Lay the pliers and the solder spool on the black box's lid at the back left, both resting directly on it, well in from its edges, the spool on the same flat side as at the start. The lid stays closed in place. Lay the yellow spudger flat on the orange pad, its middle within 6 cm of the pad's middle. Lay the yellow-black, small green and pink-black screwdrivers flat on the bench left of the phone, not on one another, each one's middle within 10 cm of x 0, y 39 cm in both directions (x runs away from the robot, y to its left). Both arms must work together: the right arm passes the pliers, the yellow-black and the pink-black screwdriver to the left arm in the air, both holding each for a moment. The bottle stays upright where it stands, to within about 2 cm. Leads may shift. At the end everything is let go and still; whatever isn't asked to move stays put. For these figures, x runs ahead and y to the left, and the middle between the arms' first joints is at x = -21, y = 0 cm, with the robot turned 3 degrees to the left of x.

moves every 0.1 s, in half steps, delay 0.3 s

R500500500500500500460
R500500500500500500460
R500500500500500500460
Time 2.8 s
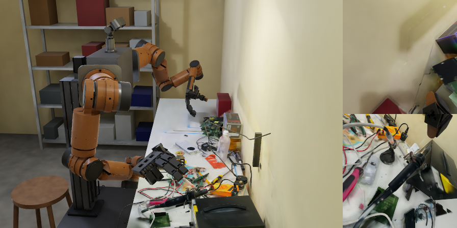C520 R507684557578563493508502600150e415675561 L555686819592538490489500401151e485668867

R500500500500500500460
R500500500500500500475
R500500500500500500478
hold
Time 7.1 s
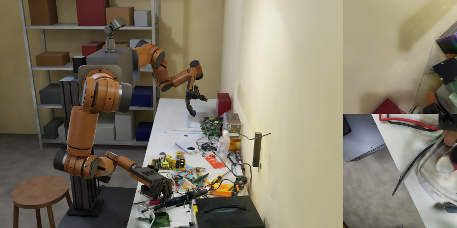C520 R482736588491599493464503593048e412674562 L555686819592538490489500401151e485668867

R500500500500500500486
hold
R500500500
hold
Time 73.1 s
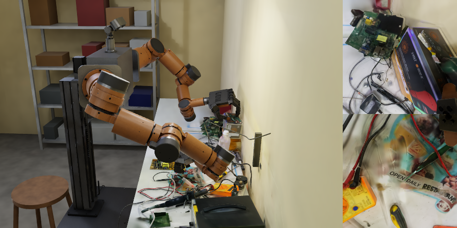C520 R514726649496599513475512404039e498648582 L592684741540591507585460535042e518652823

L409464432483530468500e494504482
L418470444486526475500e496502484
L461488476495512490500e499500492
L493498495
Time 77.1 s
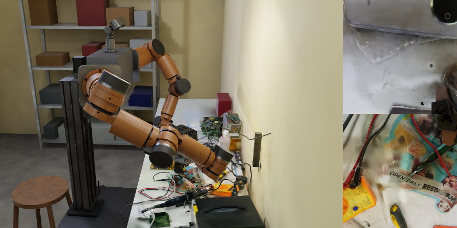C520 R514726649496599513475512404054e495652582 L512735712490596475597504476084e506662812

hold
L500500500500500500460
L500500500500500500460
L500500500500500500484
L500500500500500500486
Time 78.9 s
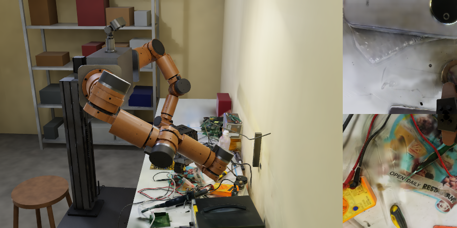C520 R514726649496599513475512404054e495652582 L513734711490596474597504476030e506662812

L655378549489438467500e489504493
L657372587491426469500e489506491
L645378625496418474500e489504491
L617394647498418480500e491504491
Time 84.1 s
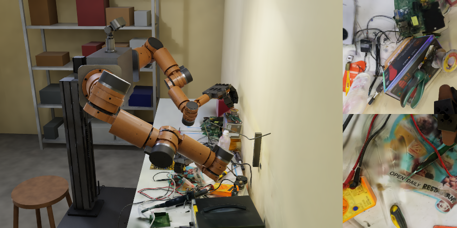C520 R514726649496599513475512404054e495652582 L593671757551586494519496598062e500642774

L505524528488498517500e522526542
L505526528488500519500e523528548
L502524526488502519500e519526546
L498520524488504517500e517526549
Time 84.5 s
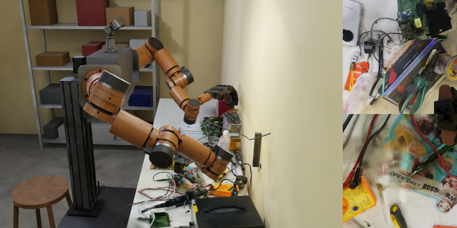C520 R514726649496599513475512404054e495652582 L594675761543590490517503599062e502646778

L496516520490506517500e517522547
L496510517491506515500e512518539
L495506513495506511500e509512529
L497504506497504506500e506508520
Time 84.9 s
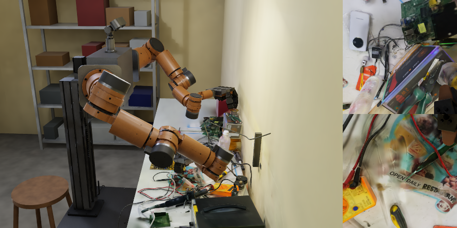C520 R514726649496599513475512404054e495652582 L594680766529594481518514597062e506651788

Le503502508
hold
hold
hold
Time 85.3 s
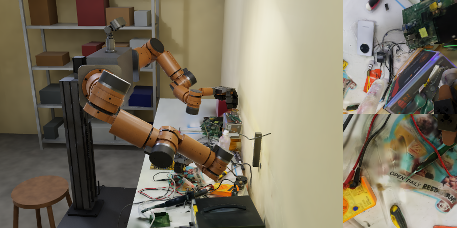C520 R514726649496599513475512404054e495652582 L593681768521595477520519596062e508653794

hold
L501504490e497496490
L499514470499500506500e493486469
L497516466499502508500e493484465
L498506482e496492484
L500502496
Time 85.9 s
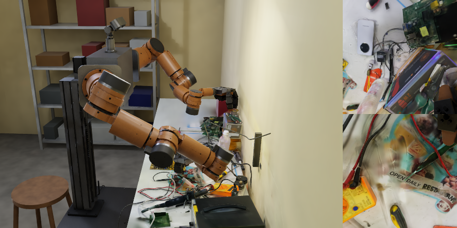C520 R514726649496599513475512404054e495652582 L593682766520595476519520596062e508653793

hold
hold
hold
L493492507504500500500e502500504
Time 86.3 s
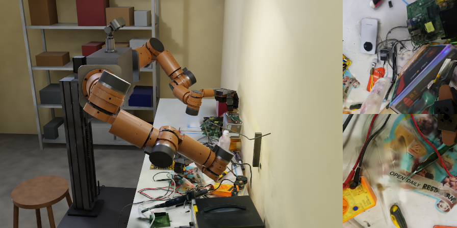C520 R514726649496599513475512404054e495652582 L593684763518595476520521596062e507651789

L472476525514500501500e508504517
L450464545524500504500e513508535
L435464555529500505500e516508543
L435474553525500506500e516508541
L455486536515502505500e511506529
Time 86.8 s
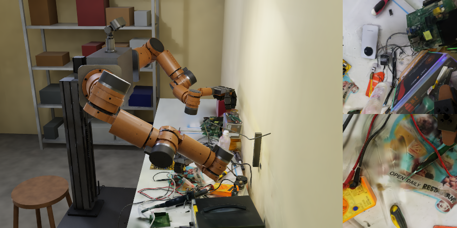C520 R514726649496599513475512404054e495652582 L588680767517597484519513597062e508652792

L483496514506502503500e505502514
hold
hold
hold
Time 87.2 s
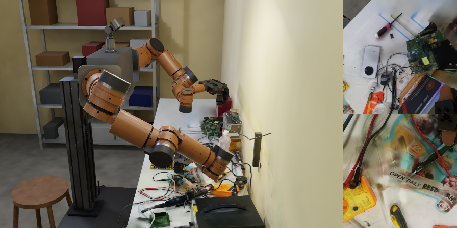C520 R514726649496599513475512404054e495652582 L577676776513599498520499598062e511653799

hold
R502508500498504500500e500500498
R506528499492508501500e507492489
R504546500488512497500e512482483
R498550500485508493500e516476474
R493530511491502491500e512480479
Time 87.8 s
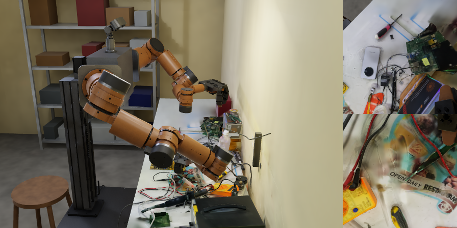C520 R514728650496599512473510404054e496651581 L577676776512599499520499598062e511653799

R493518507495500492500e508486483
R500500500500500500500
R500500500500500500500
R502500502
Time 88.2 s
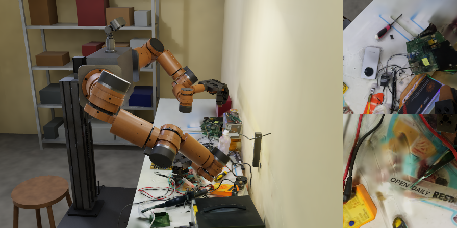C520 R514736650501600504470504405054e498647578 L577676776512599499520499598062e511653799

R502492498
R506486497
R504490500
R504496500
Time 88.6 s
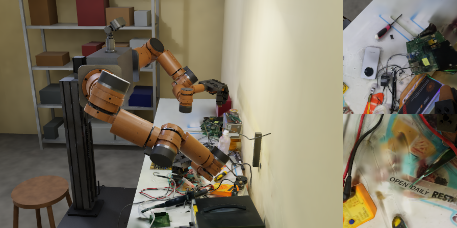C520 R514736650502600503470504405054e499646577 L577676776512599499520499598062e511653799

hold
hold
hold
R500502500500500500486
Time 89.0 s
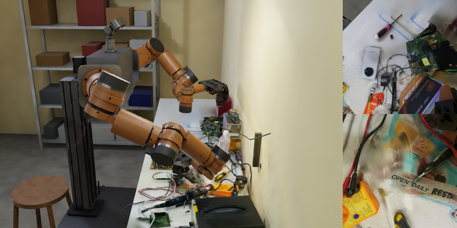C520 R515734650502600503470504405054e500645575 L577676776512599499520499598062e511653799

R500504500500500500486
R500504500
R500504500
R502504500
R502504500
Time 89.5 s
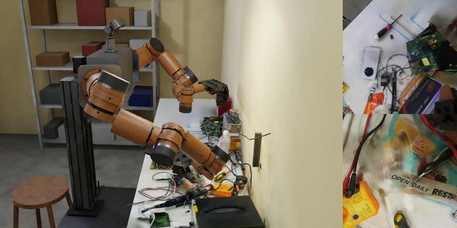C520 R515735650502600503470504405040e500645576 L577676776512599499520499598062e511653799

hold
hold
hold
hold
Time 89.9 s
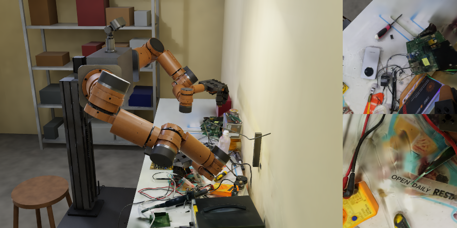C520 R515735650502600503470504405040e499646577 L577676776512599499520499598062e511653799

R500502500
R500504500
R500506500
R500504500
R500504498
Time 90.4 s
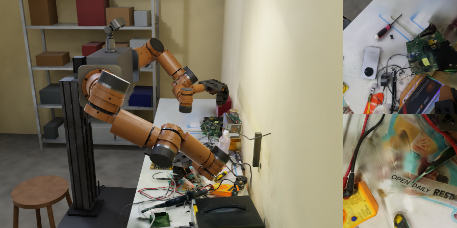C520 R515736650502600503470504405040e499647577 L577676776512599499520499598062e511653799

R500506498
R500506500
R500506500
hold
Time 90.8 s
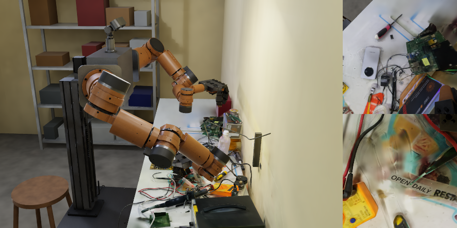C520 R515736650502600504470504405040e498648578 L577676776512599499520499598062e511653799

hold
hold
hold
R500500500500500500477
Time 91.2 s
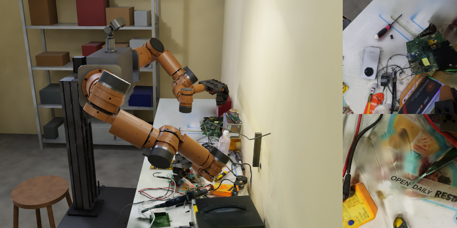C520 R515737650502600504470504405040e496650580 L577676776512599499520499598062e511653799

R500500500500500500477
hold
hold
hold
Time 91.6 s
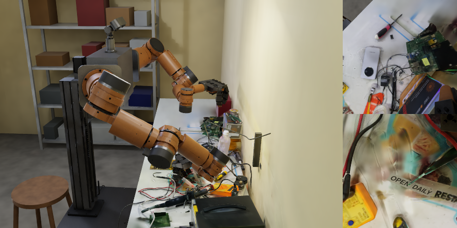C520 R515737650502600503470504405019e496650580 L577676776512599499520499598062e511653799

hold
hold
hold
hold
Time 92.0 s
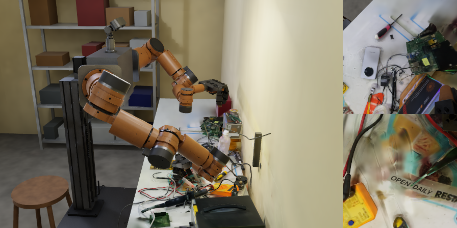C520 R515737650502600503469504405017e496650580 L577676776512599499520499598062e511653799

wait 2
R494496503500500504500e502498500
R479484508500502518500e502498504
R463470516499502534500e503496508
R454454523500502544500e503496514
R450448519499500548500e505494510
R454438521501502550500e507494509
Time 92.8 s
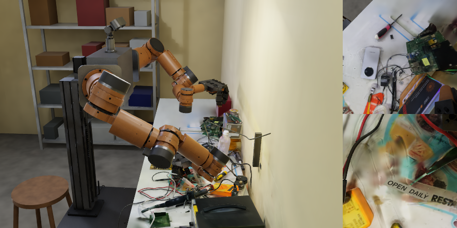C520 R511734652491600504468501405017e497649580 L577676776512599499520499598062e511653799

R461444514498500544500e507494507
R473452511499500536500e505494508
R485470508500500522500e503498506
R494492501499498506500e500500502
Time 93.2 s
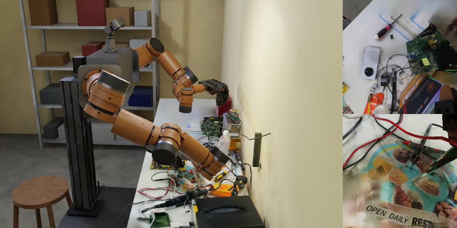C520 R501722656455589503470488406017e498649583 L577676776512599499520499598062e511653799

hold
hold
hold
hold
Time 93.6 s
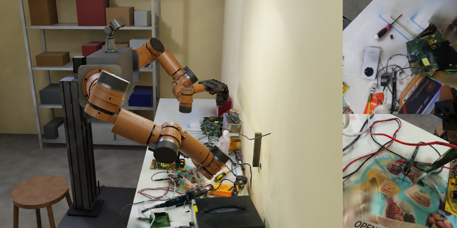C520 R498717657444583502472484405017e498648584 L577676776512599499520499598062e511653799

R487486509506498501500e496504504
R453452529525488508500e488512519
R420414544543478512500e478524540
R401408536547472510500e472524541
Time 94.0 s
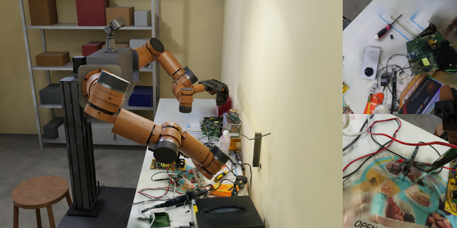C520 R497717657444583503472484405017e497649585 L577676776512599499520499598062e511653799

R414410526545476510500e473520535
R445440511531484507500e480514524
R478480502510494503500e493506509
R496498500
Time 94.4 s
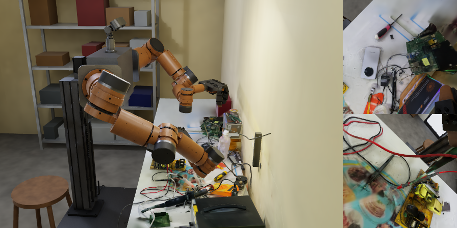C520 R481699665436575518488513402017e494652591 L577676776512599499520499598062e511653799

hold
hold
hold
hold
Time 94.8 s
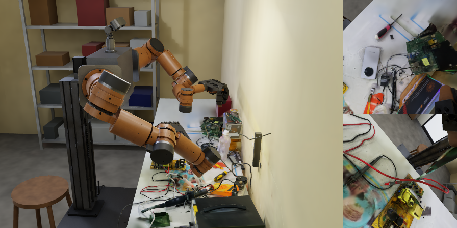C520 R476694665433571521492521403017e492654593 L577676776512599499520499598062e511653799

hold
R502492516504506504500e496504502
R507466556517520510500e490508503
R520432599530540523500e486510505
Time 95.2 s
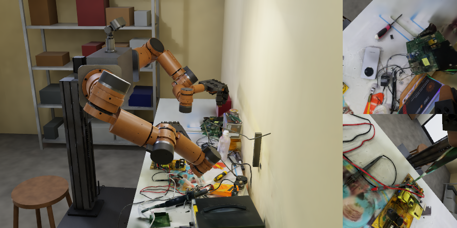C520 R476694665433571521492521403017e492654593 L577676776512599499520499598062e511653799

R544402622538558537500e482514504
R574388625537570549500e478518502
R605392612530576563500e474520504
R621416589519572574500e472520503
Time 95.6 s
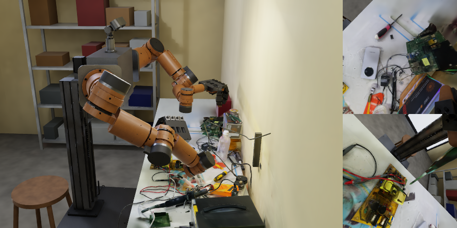C520 R480683681434558548467535412017e489655594 L577676776512599499520499598062e511653799

R621452565508562582500e472522499
R603486546502548584500e472520499
R570510535498530581500e474520501
R537520531497516569500e478516498
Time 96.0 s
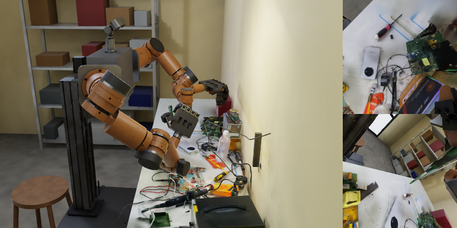C520 R504664704456518588413516453017e484659594 L577676776512599499520499598062e511653799

R514516523499508552500e482512500
R501510514501502530500e488508499
R499502506501500510500e496504498
hold
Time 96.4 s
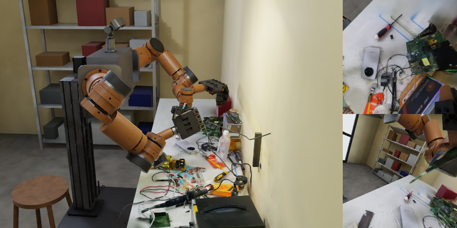C520 R518666711471501596410465473018e479663594 L577676776512599499520499598062e511653799

hold
hold
hold
R506508499499502506500e498502496
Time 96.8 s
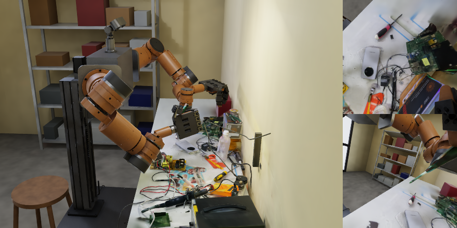C520 R518667713471498596414458473018e478664594 L577676776512599499520499598062e511653799

R520530498494504521500e491508493
R532556497490506539500e481516486
R531578493487506555500e470522483
R515586492490500565500e462526480
R495578494499494570500e456528476
R478560496507488570500e450528477
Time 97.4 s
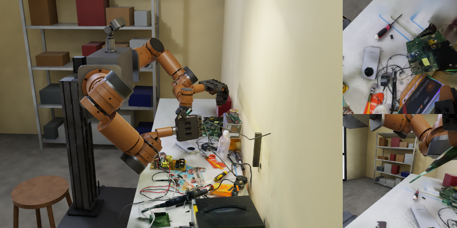C520 R523676712475499597424438480018e475666592 L577676776512599499520499598062e511653799

R466530497514484561500e449528475
R467500493523486550500e452524477
R477482490526488540500e456520480
R489476489523492526500e464514485
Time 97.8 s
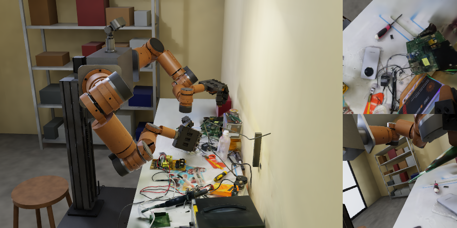C520 R520692712471486595466409476017e465672587 L577676776512599499520499598062e511653799

R495480492515496515500e479508492
R498494496505498506500e492502497
hold
hold
